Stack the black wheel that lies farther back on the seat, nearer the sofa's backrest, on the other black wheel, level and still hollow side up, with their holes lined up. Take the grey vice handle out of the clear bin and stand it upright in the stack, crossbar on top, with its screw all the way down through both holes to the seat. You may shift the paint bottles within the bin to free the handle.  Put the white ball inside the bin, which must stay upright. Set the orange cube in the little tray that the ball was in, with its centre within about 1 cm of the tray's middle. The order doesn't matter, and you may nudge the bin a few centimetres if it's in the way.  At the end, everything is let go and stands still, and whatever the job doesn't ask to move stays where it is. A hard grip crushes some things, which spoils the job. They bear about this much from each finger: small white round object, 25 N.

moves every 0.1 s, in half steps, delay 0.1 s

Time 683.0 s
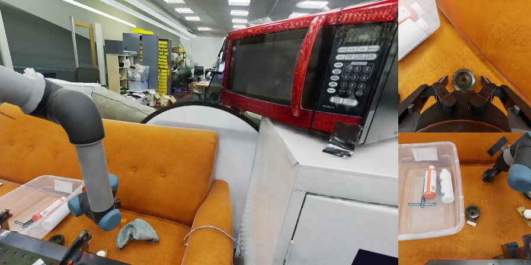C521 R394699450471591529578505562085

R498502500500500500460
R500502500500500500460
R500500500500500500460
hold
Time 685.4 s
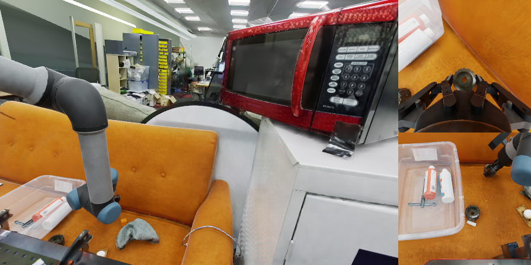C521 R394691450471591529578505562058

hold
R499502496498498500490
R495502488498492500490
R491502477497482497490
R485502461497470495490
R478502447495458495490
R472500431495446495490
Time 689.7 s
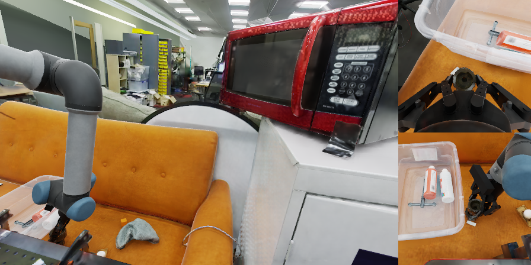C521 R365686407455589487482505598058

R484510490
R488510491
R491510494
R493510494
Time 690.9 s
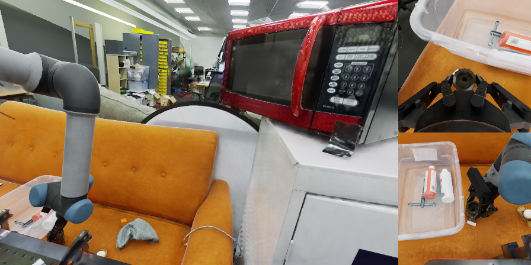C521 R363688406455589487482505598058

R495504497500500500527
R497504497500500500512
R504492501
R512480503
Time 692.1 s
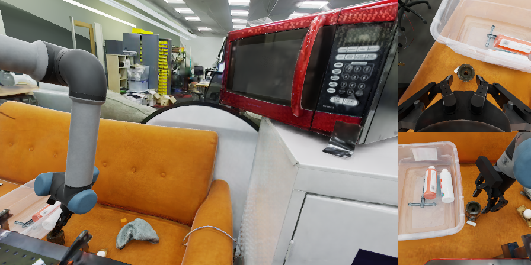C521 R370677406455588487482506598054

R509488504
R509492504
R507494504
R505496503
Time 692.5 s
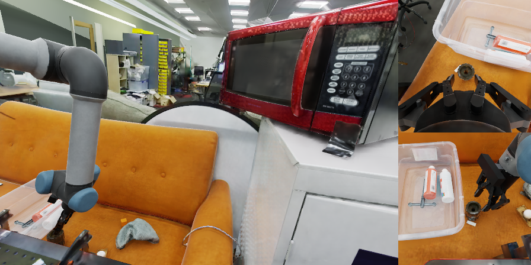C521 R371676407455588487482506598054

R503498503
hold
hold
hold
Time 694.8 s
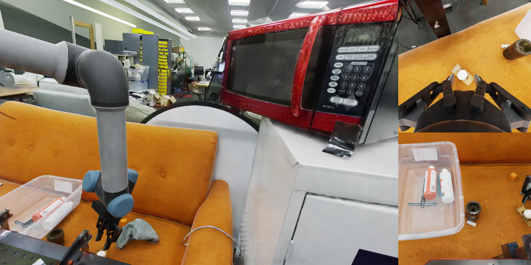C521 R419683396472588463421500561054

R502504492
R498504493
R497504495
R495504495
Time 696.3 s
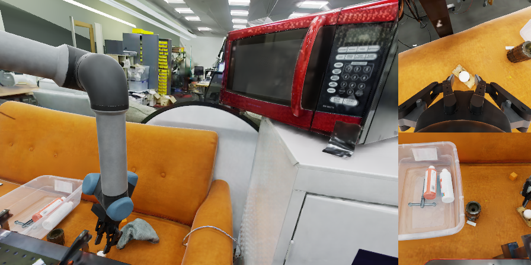C521 R418686393472588462420500559054

R493544488
R493544488
R496536491
R498528493
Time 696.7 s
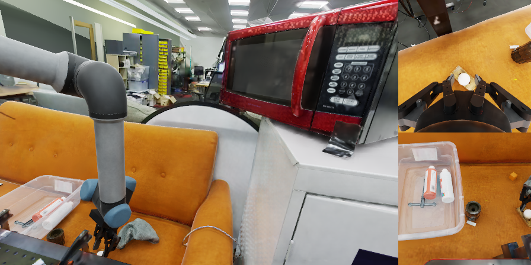C521 R417691391472588462420500560054

R500518498
R502510500
R503506503
R503504503
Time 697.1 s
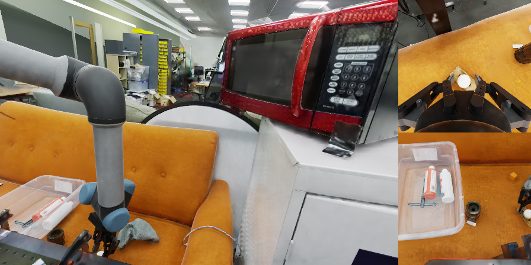C521 R416693391472588462420500560054

R503502503500500500480
R503502503500500500480
R503502503500500500480
R502500500
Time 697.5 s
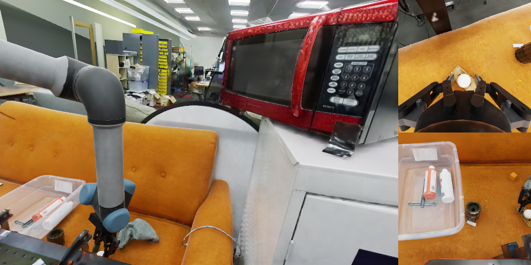C521 R417693391472588462420500560045

R500500500500500500489
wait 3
R501488502
R505476505
R506436518
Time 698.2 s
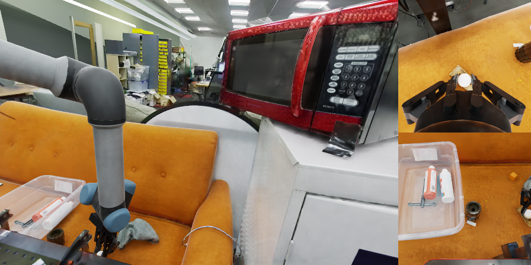C521 R417693391472588462420500560034

R511400532
R471384534
R432382533
R394386527498500501500
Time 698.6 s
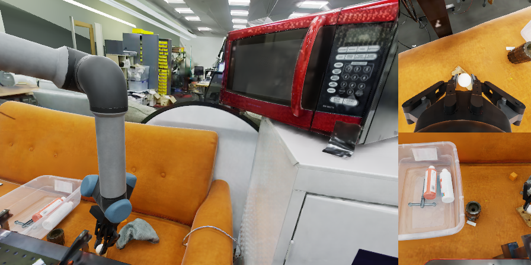C521 R415682394472588462420500560034

R369392523
R355396522
R349398520498500501500
R383422516
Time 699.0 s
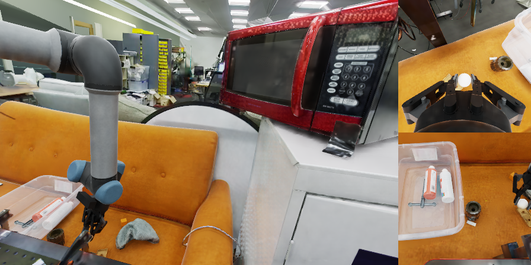C521 R400670396471587461420500560034

R383422516
R378422517498500501500
R368414519
R355408520497500503500
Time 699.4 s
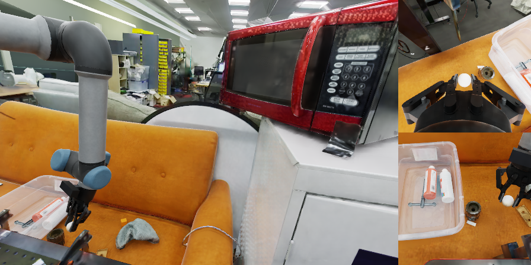C521 R385661397471587460420500560034

R349402518
R383424514
R381422514
R377422515498500501500
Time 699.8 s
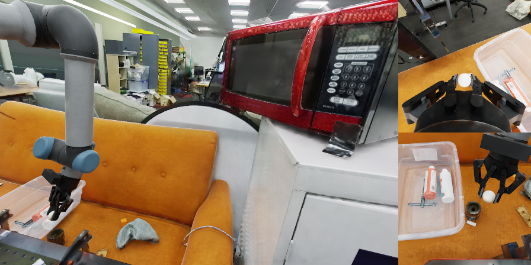C521 R369651399470586459420500560034

R366414518
R354408517497500503500
R347404518
R381424514
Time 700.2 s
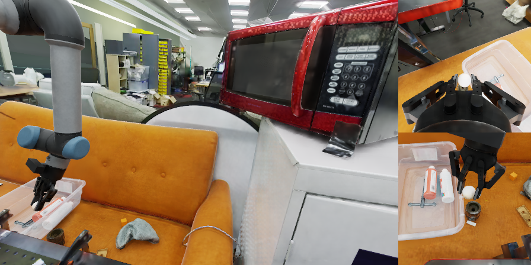C521 R355643401469585458420500560034

R417446510
R451466506
R474480504
R489490503
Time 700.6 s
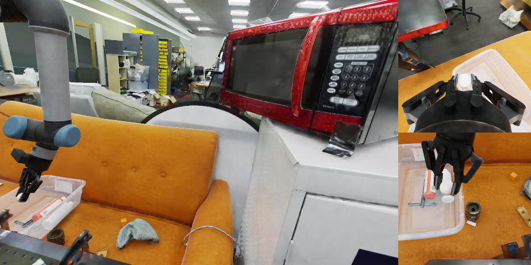C521 R343635402468585458420500560034

R500496502
R506502501
R508504500
R508506500
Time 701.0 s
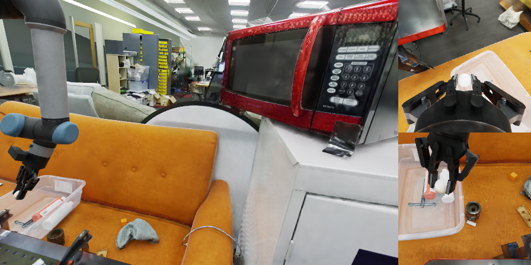C521 R342634402468585458420500560034

R508506500
R506506500
R504506499
R502504499
hold
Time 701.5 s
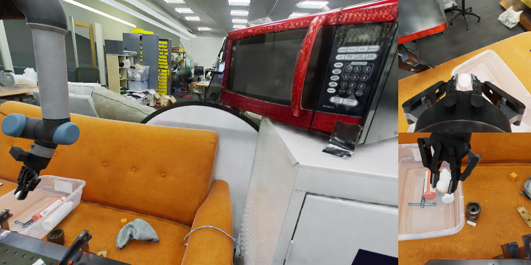C521 R343635402468585458420500560034

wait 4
R495514505
R482554516
R462610528
R440672533
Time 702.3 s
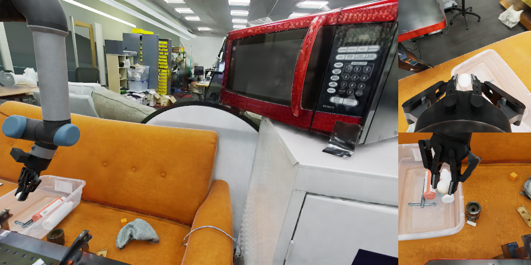C521 R342638403468585458420500560034

R420722530
R407754516
R424702506
R422698489
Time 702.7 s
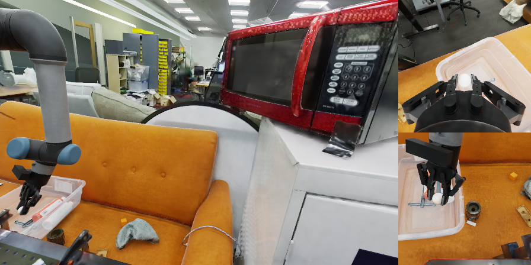C521 R333664407468585458420500560034

R429674478
R440644475
R458602479
R473562485
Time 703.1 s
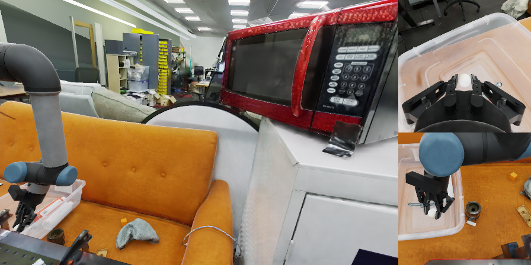C521 R325684405468585458420500560034

R484532490
R491516494
R495506497
hold
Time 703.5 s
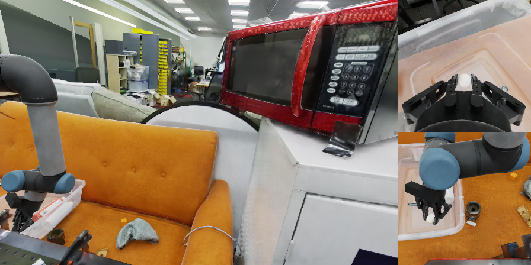C521 R323689404468585458420500560034

R502496500
R501494502
R503494503
R503494503
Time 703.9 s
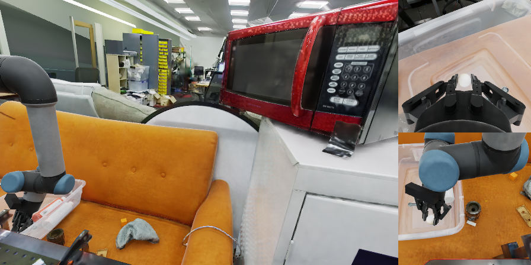C521 R323689403468585458420500560034

R503494505
R503496505
R503496505
R501498504
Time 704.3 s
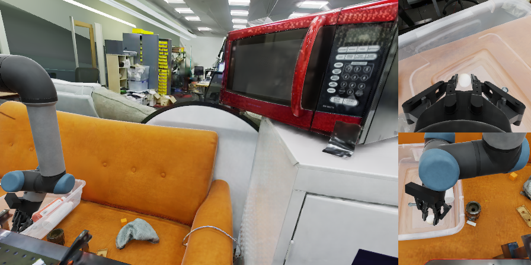C521 R323688404468585458420500560034

hold
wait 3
R500508500
R500514500
R500516500
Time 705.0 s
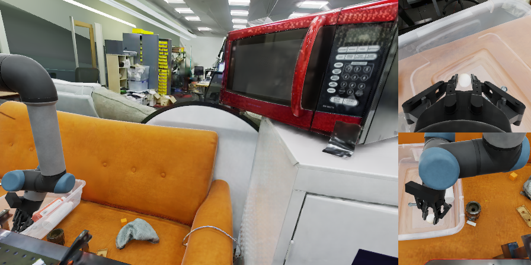C521 R324688404468585458420499560034

R499518496
R500516494498500500520
R500512492498500500520
R500510492498500500520
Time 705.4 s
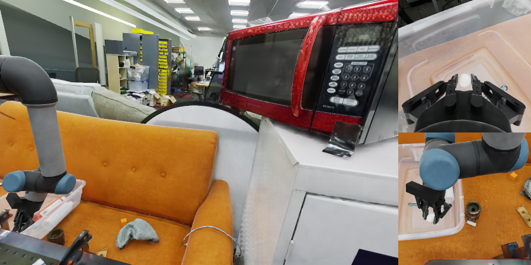C521 R324689405468585458420499560034

R500508492498500500520
R498506491498500500511
R498506491
R500492494
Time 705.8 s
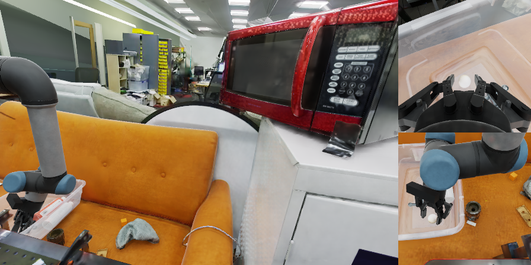C521 R324690405468585458420500560054

R501480496
R507436506502494500500
R513394516506488500500
R517360525512476501500
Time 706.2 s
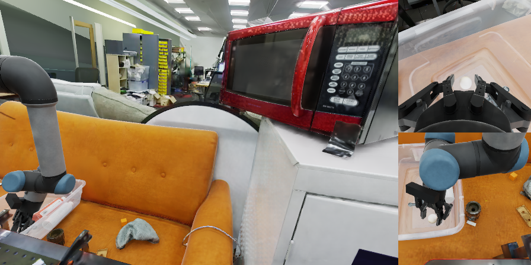C521 R324686404469585457419500559054

R519336530516468500500
R533330535518460500500
R545328536520456501500
R538368530516464500500
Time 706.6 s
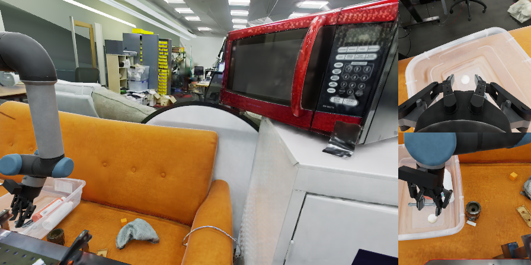C521 R326670407474587458413497549054

R560378533515464499500
R579386538515462499500
R600384543515458499500
R616380547515456499500
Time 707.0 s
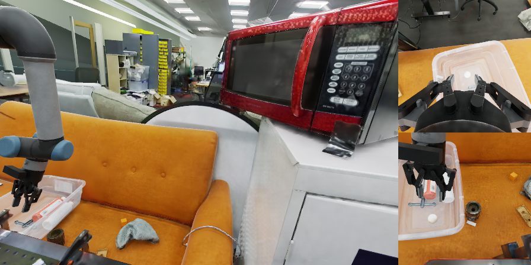C521 R334654411481590460406494533054

R594404538511466499500
R567432527508476500500
R539458518504486499500
R520476511502492500500
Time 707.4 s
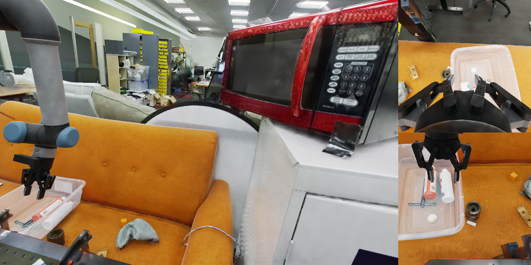C521 R345644415487591462402494519054

R511486507
R505490505
R503492505
R501496502
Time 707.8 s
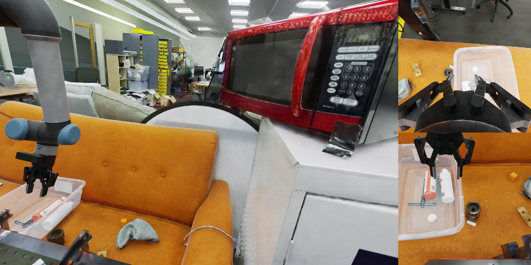C521 R346642415487592462402494517054

hold
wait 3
R505508505
R525524523502494499500
R555548545504484499500
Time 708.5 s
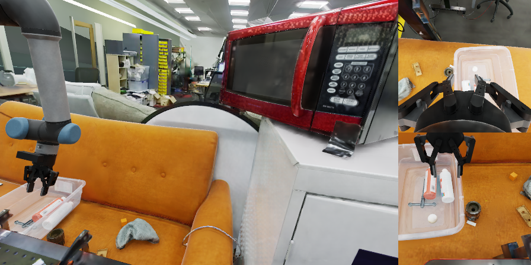C521 R347642416487592462402493517054

R592576570507474498500
R632604590507462498500
R670624604505452497500
R701640610503446497500
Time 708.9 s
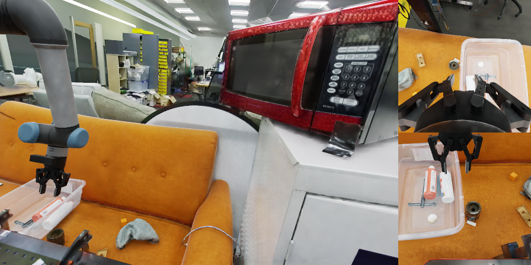C521 R356649424491593464400494508054

R663612582501456496500
R679614575499454496500
R692614566497450495500
R712620559495446495500
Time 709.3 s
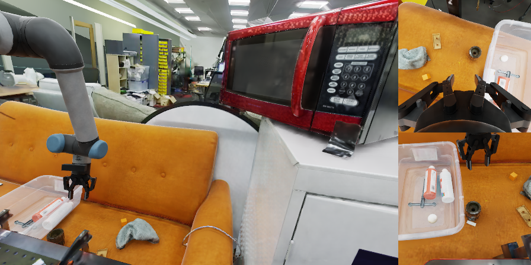C521 R380665437501593464401496485054

R723618549493444496500
R716610533491446496500
R696594518488452497500
R663576506488460497500
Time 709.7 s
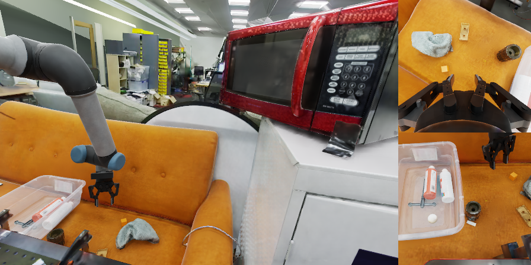C521 R406678444512592463407497463054

R622556497490470498500
R578538495492480500500
R545524493494488500500
R520516493496494501500
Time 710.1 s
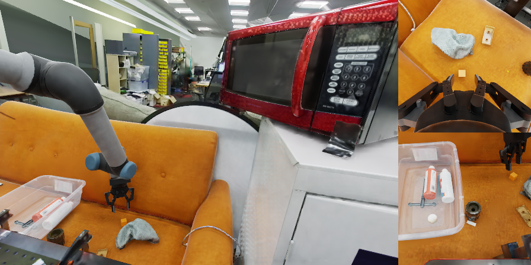C521 R420684444516591462412497453054

R508510494
R501508494
R500508494
R500506494
